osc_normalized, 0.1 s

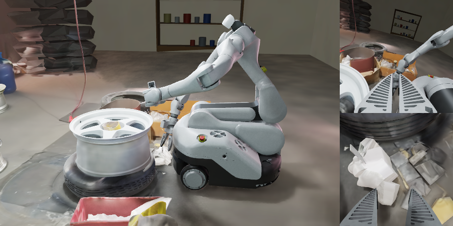R 439 -227 51, 22 32 -92, 73 -68 -6, 84. L 427 47 520, 3 -94 -33, -96 -12 24, 14. Camera 109 1775 1073, 14 -93 -34, -99 -15 0

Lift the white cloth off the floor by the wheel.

[0.000, 0.000, 0.000, 0.000, 0.000, 0.000, -0.42, -0.008, -0.016, 0.013, -0.023, 0.095, 0.058, 0.55]
